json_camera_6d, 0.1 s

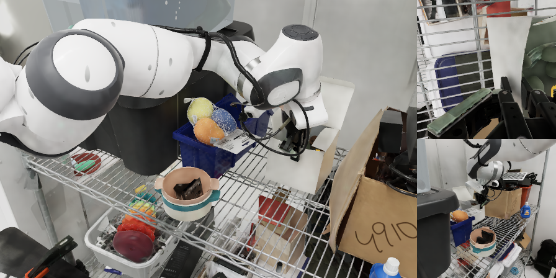R 221 37 952, 14 69 71, 57 -64 51, 17. Camera 672, 0 -83 -55
{"arm": {"position": [0.221, 0.037, 0.952], "rotation": [-0.808, -0.336, 0.484, 0.572, -0.642, 0.510], "gripper": 0.017}}

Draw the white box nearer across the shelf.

{"arm": {"position": [0.198, 0.055, 0.913], "rotation": [-0.831, -0.322, 0.453, 0.548, -0.615, 0.567], "gripper": 0.017}}
